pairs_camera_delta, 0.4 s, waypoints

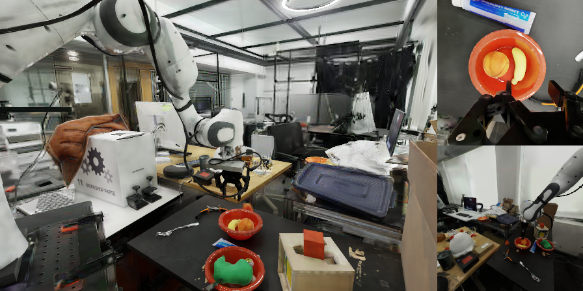R 52 206 839, 1 98 21, -91 -8 40, 59. Camera 536, -2 -98 -22

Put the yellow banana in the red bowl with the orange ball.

position x=+2 y=-1 z=+2 rotation rx=+0.0 ry=-0.1 rz=+0.0 grip=+1
